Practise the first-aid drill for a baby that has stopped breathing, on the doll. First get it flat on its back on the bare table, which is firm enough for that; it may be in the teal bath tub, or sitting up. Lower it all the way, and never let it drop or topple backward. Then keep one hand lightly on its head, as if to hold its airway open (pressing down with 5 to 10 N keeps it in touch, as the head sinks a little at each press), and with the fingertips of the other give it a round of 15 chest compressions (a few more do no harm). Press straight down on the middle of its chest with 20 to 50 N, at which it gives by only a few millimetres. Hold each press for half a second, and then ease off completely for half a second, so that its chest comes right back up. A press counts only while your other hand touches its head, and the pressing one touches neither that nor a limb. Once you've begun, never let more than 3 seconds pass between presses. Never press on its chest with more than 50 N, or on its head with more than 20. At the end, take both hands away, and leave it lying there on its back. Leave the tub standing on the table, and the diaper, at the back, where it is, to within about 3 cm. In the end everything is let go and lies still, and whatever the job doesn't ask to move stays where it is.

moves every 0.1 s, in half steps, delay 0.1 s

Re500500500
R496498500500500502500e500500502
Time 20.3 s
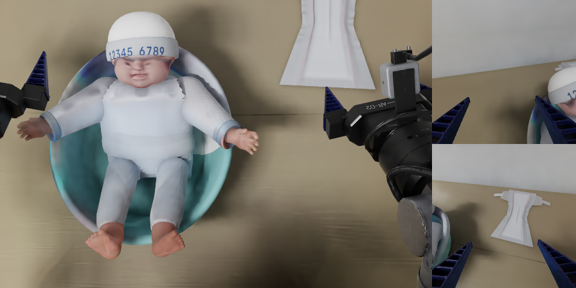C576 R562695322481557580598503522104e578692218 L429698340521528594598498479103e423683210

R490496501499502506500e500500504
R484496503499502508500e503498508
R478494504499502508500e503498510
R474494504497502512500e503498512
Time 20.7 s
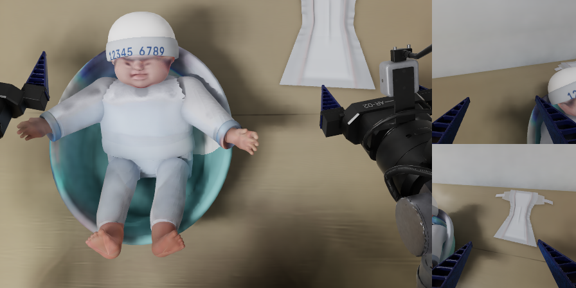C576 R560695323480557580598507520104e579692219 L429698340521528594598498479103e423683210

R470492505497502514500e503498514
R466492503497504514500e505498514
R462490503495504516500e506496518
R460490504494504519500e504496520
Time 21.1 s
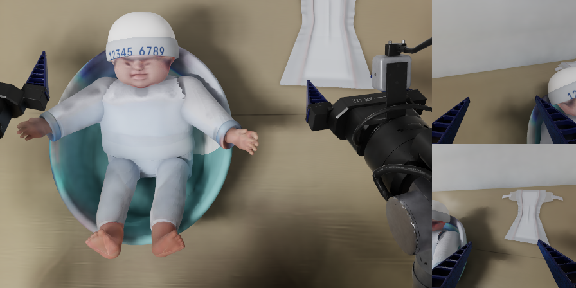C576 R553693323476556579597519516104e579692222 L429698340521528594598498479103e423683210

R458490502494506521500e504496520
R454490500492506521500e506496520
R452490500492506521500e506494524
R450490499492506523500e506494524
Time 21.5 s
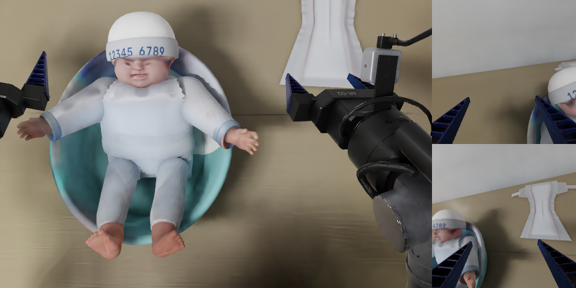C576 R544691324471556577593535509104e580691226 L429698340521528594598498479103e423683210

R449490497490506523500e506492524
R449490495488508523500e507492528
R449492493486508523500e507490530
R449496491484508522500e505490530
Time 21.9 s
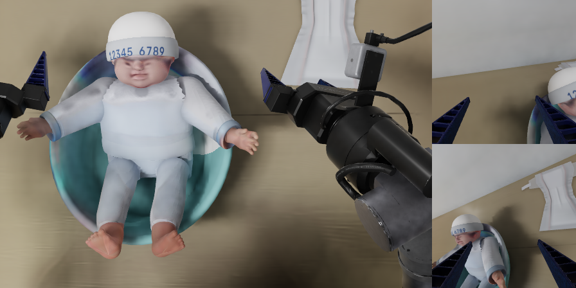C576 R534689323465557575585553499104e582689231 L429698340521528594598498479103e423683210

R451496490484510522500e505490530
R451496488484510522500e507488528
R455500486482510522500e507488528
R456502484482512520500e507488528
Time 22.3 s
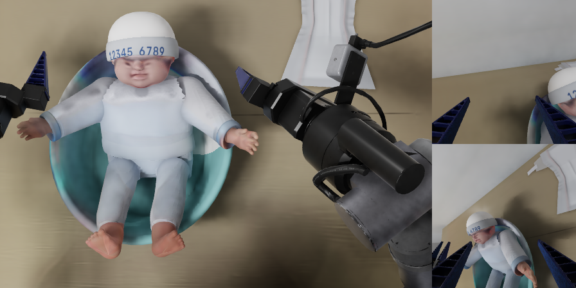C576 R524689320461560570574566485104e583687236 L429698340521528594598498479103e423683210

R458502484480514520500e507486530
R460504482480514520500e505484530
R464506483480516518500e505484528
R466508481479516516500e505482530
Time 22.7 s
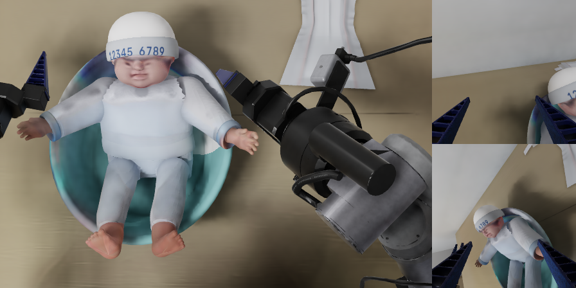C576 R515689317459564565559573466104e584684242 L429698340521528594598498479103e423683210

R468508483479516514500e505482530
R472512482479518514500e505482528
R476512482479520514500e506482526
R480514482479520512500e506482526
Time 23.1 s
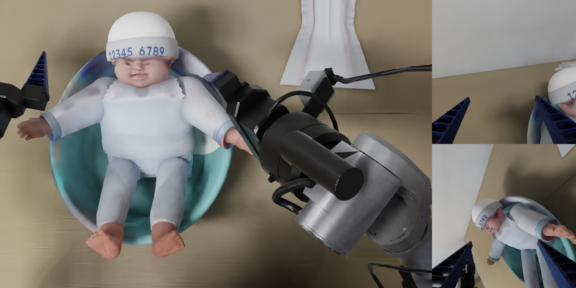C576 R509692313460569560543572446104e585681248 L429698340521528594598498479103e423683210

R485514485479520512500e504480526
R487516485481522510500e506480524
R491516487483524510500e504480524
R493516489483524508500e504480522
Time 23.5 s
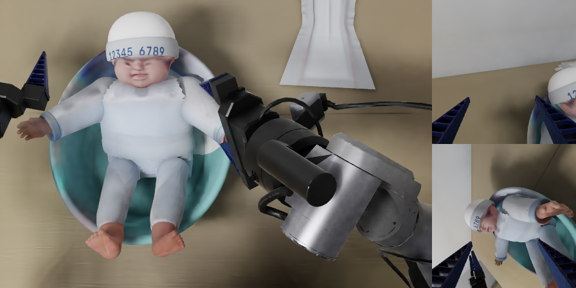C576 R506695309464575555523565427104e586676253 L429698340521528594598498479103e423683210

R497518490483524508500e504480522
R499516490485524507500e506480520
R503518492484524505500e506480520
R505516493486524505500e504480520
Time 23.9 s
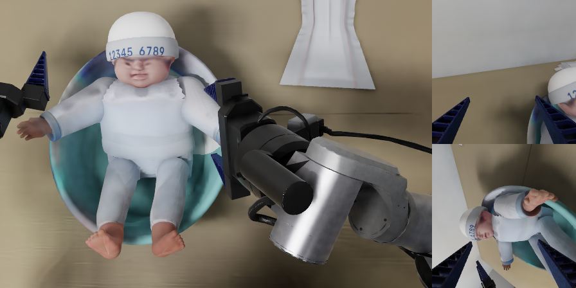C576 R505698307468579552506556418104e587673257 L429698340521528594598498479103e423683210

R508516495488524505500e505482516
R508516495488524505500e503482516
R510514497490522503500e503482516
R510514499492522503500e503482514
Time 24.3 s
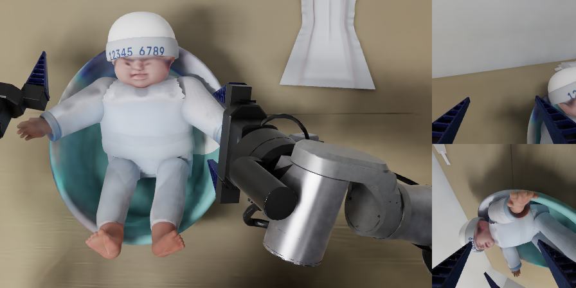C576 R507701306474583550487548413104e588669260 L429698340521528594598498479103e423683210

R510514499492522503500e503484512
R512512499492520503500e503486512
R512510501494518503500e505486510
R512510501496516502500e505488510
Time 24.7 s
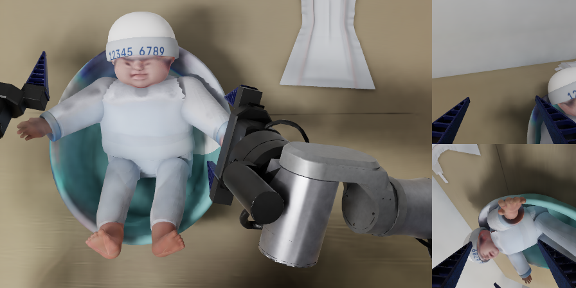C576 R509704306479585548472542414104e588666263 L429698340521528594598498479103e423683210

R512508501496514502500e503488508
R510506501496512502500e501490508
R508504501496512500500e499492506
R506504501498510500500e499492506
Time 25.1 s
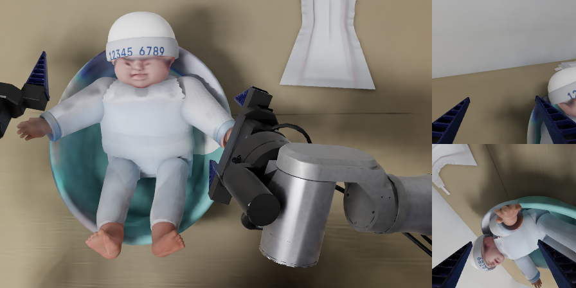C576 R511706306483586548461539416104e589664264 L429698340521528594598498479103e423683210

R502502502e500494504
R502502502500502500500e500498502
Re500498502
hold
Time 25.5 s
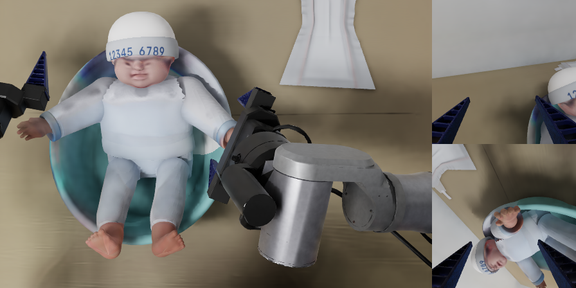C576 R512706306484587548458538417104e589663265 L429698340521528594598498479103e423683210

hold
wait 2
L505492486495506514500
L509482471488510527500
L511476467487514531500
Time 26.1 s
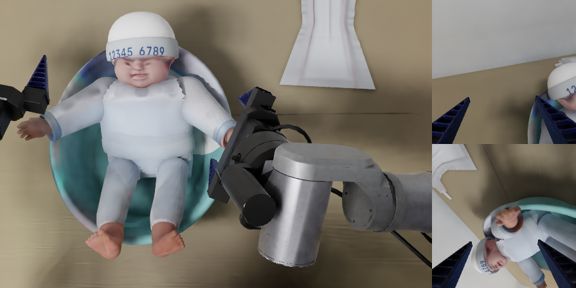C576 R512706306484586548458538418104e589663265 L429697338521533592597504476103e421681210

L511478467487516533500
L511484465487516531500
L515486464487516529500
L513494465487518529500
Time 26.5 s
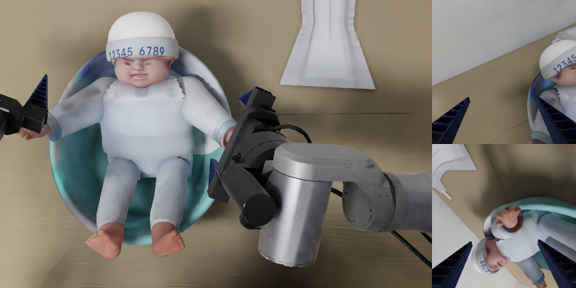C576 R512706306484586548458538418104e589663265 L431693331522547585591523464103e414675209

L513496467487520529500
L511502467485520530500
L513504467486522527500
L513510467486522527500
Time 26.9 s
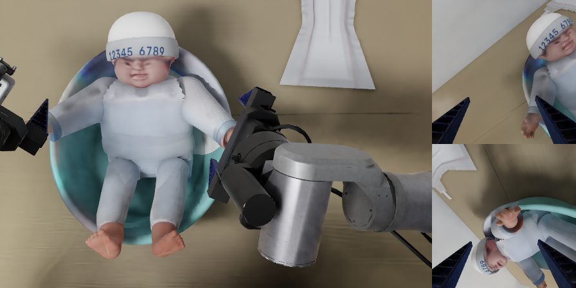C576 R512706306484586548458538418104e589663265 L433693324522561576578537449103e407668210

L513516467484522528500
L515520466484524526500
L513522467486526523500
L511526467488524521500
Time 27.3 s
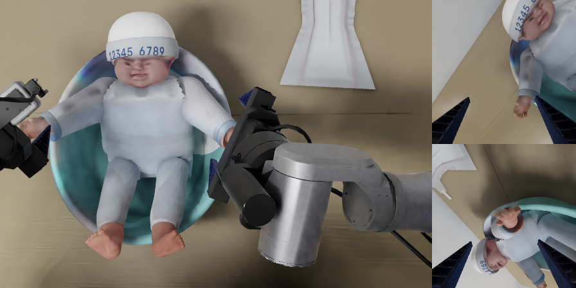C576 R512706306484586548458538418104e589663265 L436697317521573565560544433103e402661212

L510524473490520517500
L510520477489516513500
L507516483493512511500
L505514486495512509500
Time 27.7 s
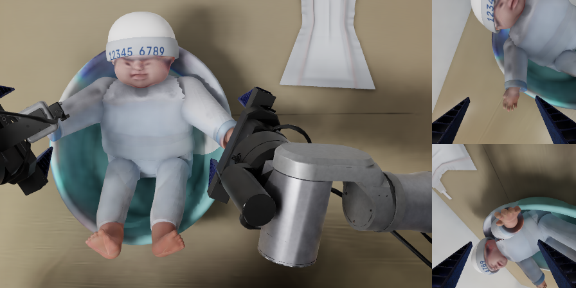C576 R512706306484586548458538418104e589663265 L437702311520580557545544422103e400657214

L503512488495510507500
L503510490495508507500
L503512490497508506500
L503512490497508506500
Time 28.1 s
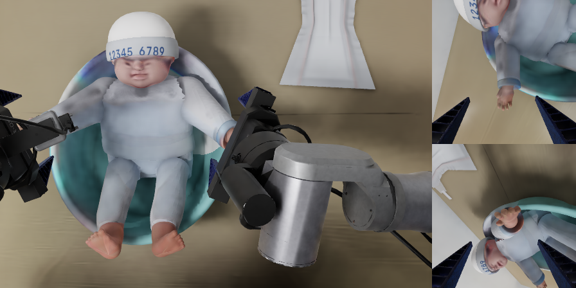C576 R512706306484586548458538418104e589663265 L438704309520583552536544417103e400656214

L503508492496506504500
L502502496
hold
hold
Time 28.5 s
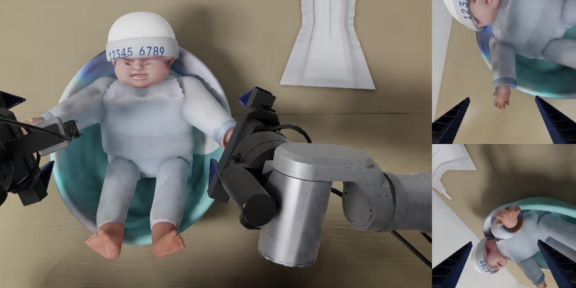C576 R512706306484586548458538418104e589663265 L438705308519584551533543416103e400656215

hold
R495522512500500500490 L505526514500502500491
R488544525500502498490 L513552529500502500491
R493538517500502498494 L510540523500500498495
R493534515 L510534523
R494538519500502498500e492500503 L509540527
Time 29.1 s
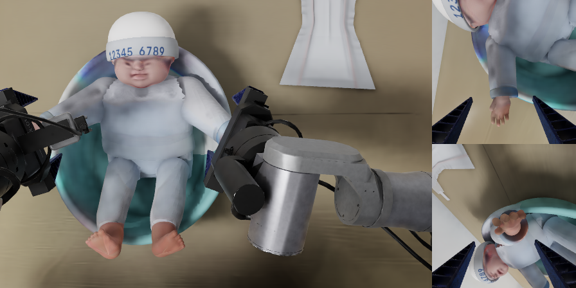C576 R510712310485586548458539418094e588664264 L440713312520584551532543416095e402660217

R493540517e488500503 L510542523500502498500
R493518511 L503522514
R495514509 L503516512
R493516511 L505520516
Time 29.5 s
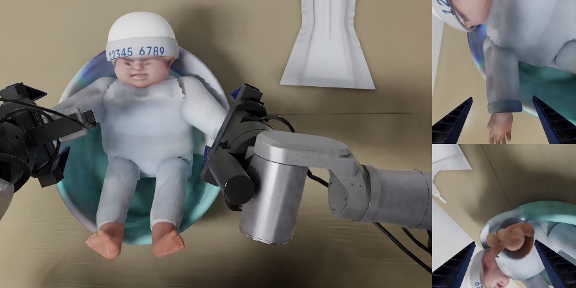C576 R509718313486587548457539419094e586665265 L442719316521584550531543415095e405663220

R495518511 L505520514e501496514
R497516506 L503516510e497492512
R496514504 L501512508
R496512502 L503512508
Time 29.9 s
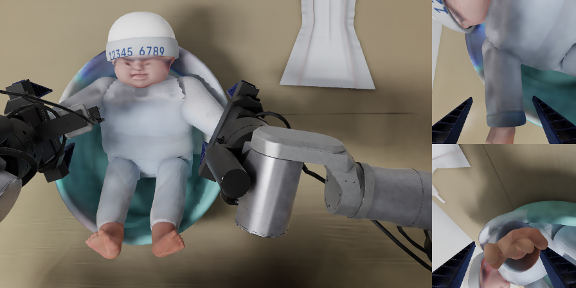C576 R508721316486586549457539419094e585665265 L443723318521584551531543415095e406663222

R496510502 L503510508
R498510502 L503510508
R498512502500500498500 L503510508500502500500
R498510502 L503508506e495490507
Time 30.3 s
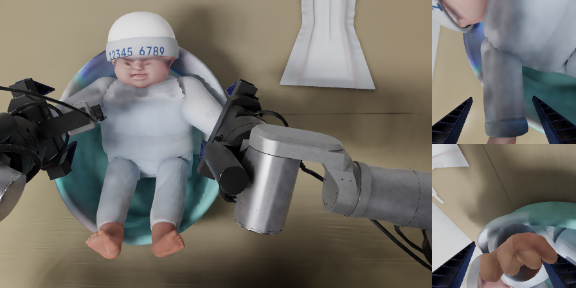C576 R508723317487586549457539419094e585666264 L443725319521584550531543415095e406664223

R498504500 L500504502e494490505
hold
hold
hold
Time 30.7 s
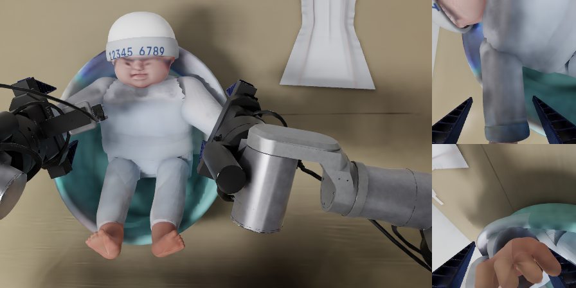C576 R508724317487587548457539419094e584666264 L443725320522584550531543415095e406663224

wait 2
R498500498500500500460 L500500502500500500460
R498500498500500500460 L500500502500500500460
R500500500500500500460 L502500500500500500460
R502500500500502500460 L502500500500500500460
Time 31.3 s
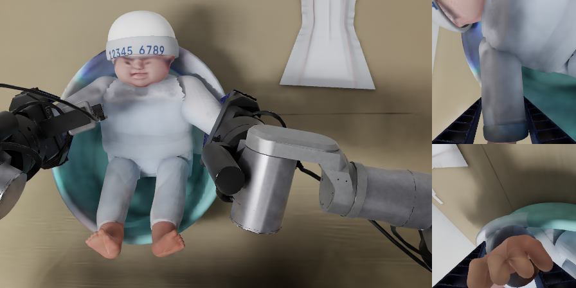C576 R507724317487587548457539419058e584666264 L443726320522584550531543415057e406663224

R502500500500502500460 L500498502502500500460
R500500500500500500460 L498498500502500500460
R500500500500500500460 L498498500500500500460
R500472498492500501490 L498472498492500501490
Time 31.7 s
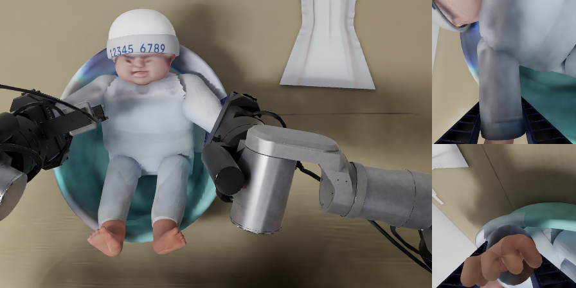C576 R507724317487587549457539419054e584665265 L444726320522584550531543415053e406663225

R500444496484498499490 L500444496484498501490
R503424508482498500490 L502426504482498502490
R505424508476500502490 L502426504478500500490
R505428510474500502490 L504432504474498500490
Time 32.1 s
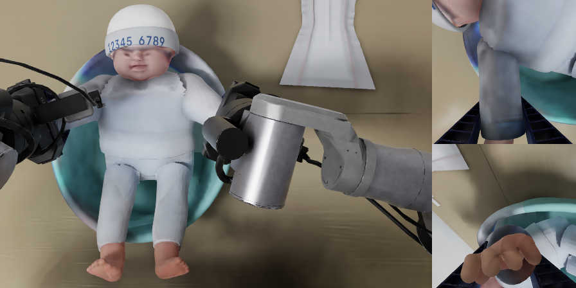C576 R508714315487593536458528414054e582659269 L444716318521590538531530410053e406657232

R505430512472498501490 L507434505472498501490
R507434511470498501490e481430534 L509440505470498501490
R507436513470500501490e479424532 L507442505470498501490
R509438513470500499490 L509444505472498499490
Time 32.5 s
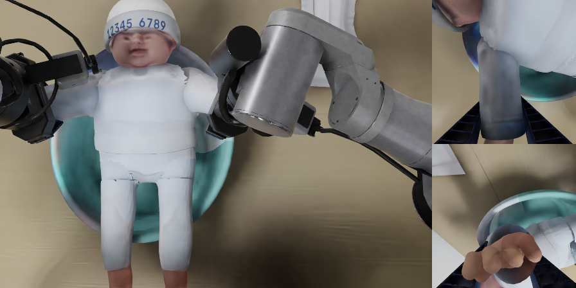C576 R510701316487598513459507409054e579648275 L445703317521596517532509406053e411648247

R509438511470500501490 L508446503470496499490e540432563
R505462510484500501490 L504468504482498500490e521450536
R499484506e496478504 L498490504
R496498498e502488502 L498504496
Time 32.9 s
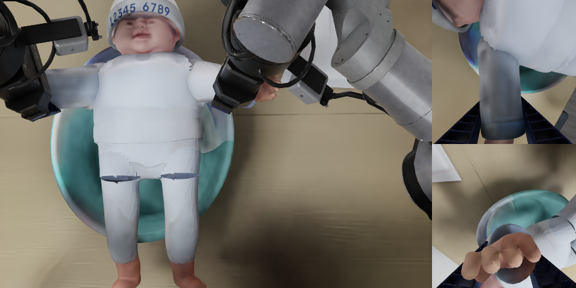C576 R511692318487599498460493409054e574638279 L447694318521598502533495406053e417638258

R498496500
R498496500
R498496500
R498496500
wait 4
R524502498500494500490 L525504484502494500490
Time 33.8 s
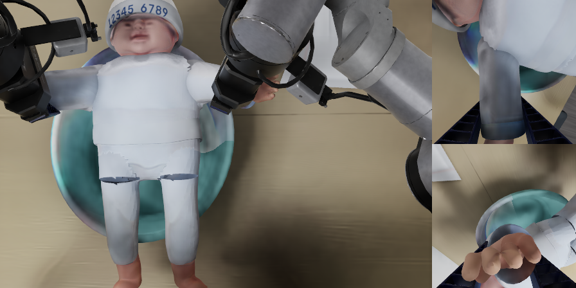C576 R511692318487599498460493409054e575637279 L447694318521598501534494406053e417639257

R550506495500488500490 L549508469502488498490
R554510495498490500490 L552506471502490496490
R550510493498488500490e550486495 L551506469502490498490e481490486
R556510493500488500490e556480493 L557506465502488498490e481484486
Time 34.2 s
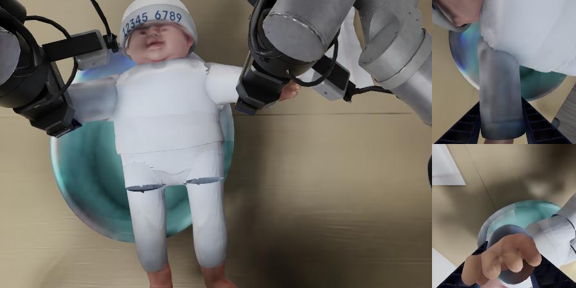C576 R520693317486599497467492406054e581637278 L456696312522597503541494409053e415641255

R552508495500488498490 L552506471504492498490
R550512493500488498490 L551506469502490498490
R553514491500486498490 L557508465502488498490
R554512493498488498490e541488488 L555506469504490498490e498496498
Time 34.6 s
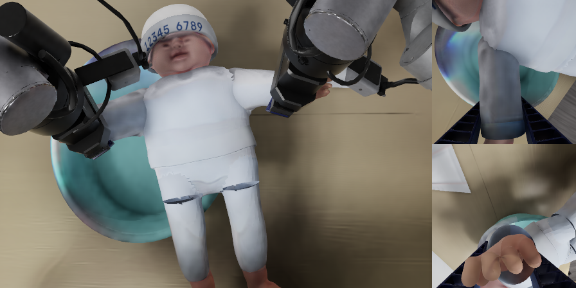C576 R530693316487599496476493403054e591635276 L467698305523597507550494414053e413641253

R552512493498490500490e541482488 L553506469504492498490e500494502
R554510495500488500490 L555506467504490498490
R552512493500488498490 L553508469502490498490
R549512491498488498490 L555508467502490498490
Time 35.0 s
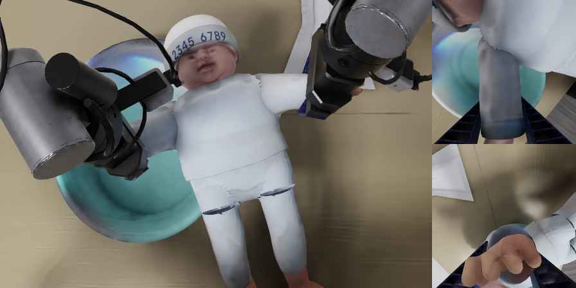C576 R541695315487599495485493401054e599633273 L479699298525596511557495418053e414642253

R554510493498488498490 L559508466502490498490
R552512493498490498490 L555506469502492498490
R550512493500488500490e531486483 L555508469502490500490e524502520
R552514493500488500490e533484483 L559510466504490500490e528502522
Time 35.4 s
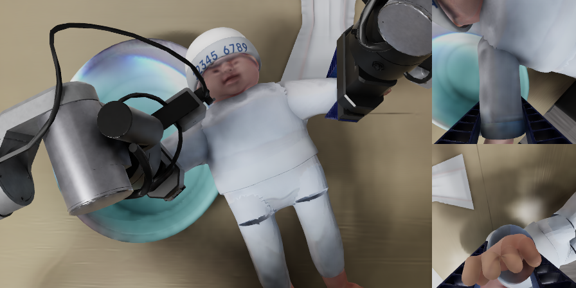C576 R551696314488599494494493400054e605632270 L491701291525596514565494424053e418645256

R554514493498490498490 L558510471504492498490
R550520493498490498490 L556516471502492500490
R552528493498488498490 L558520471500490500490
R548528494498490498490 L552520475500492500490
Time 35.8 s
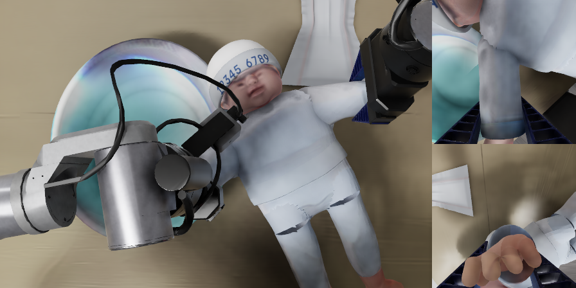C576 R561699314488599493503493400054e611631267 L503704285525595518571494430053e426648261

R546532494500492498490 L552526477500492502490e546508522
R548540496500492498490 L554532479500492502490e552506521
R544538496498492498490 L547530482500494500490
R544542498498492498490 L545534484500494500490
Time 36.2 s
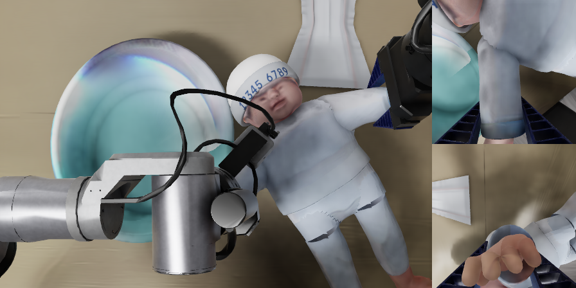C576 R570705313489599492511493401054e614632264 L514710280524595520576495435053e436651264

R546548500500494498490 L549544485500494502490
R540546496498496498490 L543540486500496502490
R536548497498494500490 L537542487498494500490e536514503
R536556499498494500490 L537552487498494500490e538518499
